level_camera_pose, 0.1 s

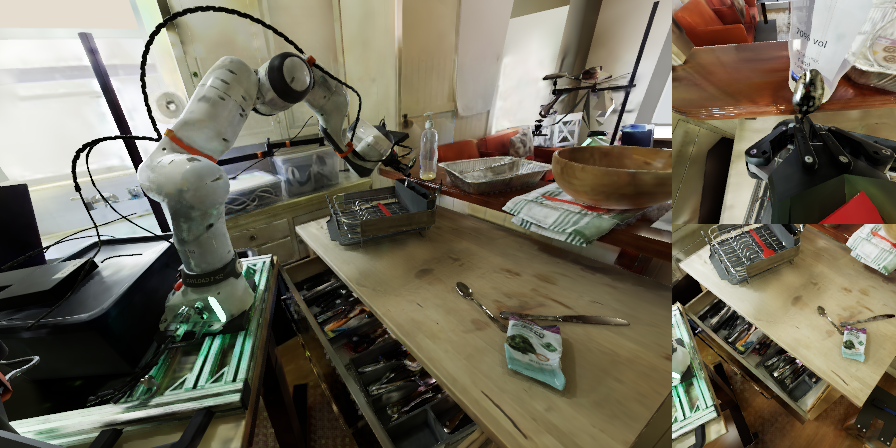R 278 314 1095, 66 68 33, 41 5 -91, 11. Camera 500, -5 43 90, 99 11 0
R570579524566568533541505409011

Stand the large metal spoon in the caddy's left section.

R569581525567566534541506409000
